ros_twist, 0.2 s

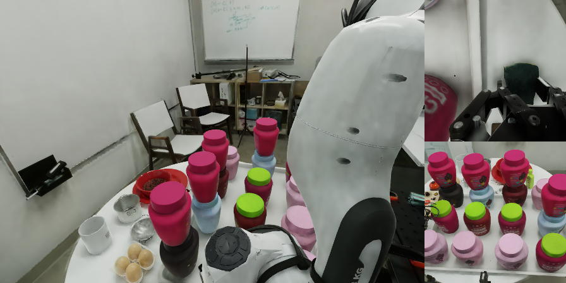R 496 280 15, 0 0 -100, 1 100 0, 43. Camera 444 474 638, 29 -84 -46, -95 -30 -6

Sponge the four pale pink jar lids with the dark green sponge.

twist: {linear: {x: 0.000, y: 0.000, z: 0.010}, angular: {x: 0.00, y: 0.00, z: 0.00}}
gripper: {position: 0.004}
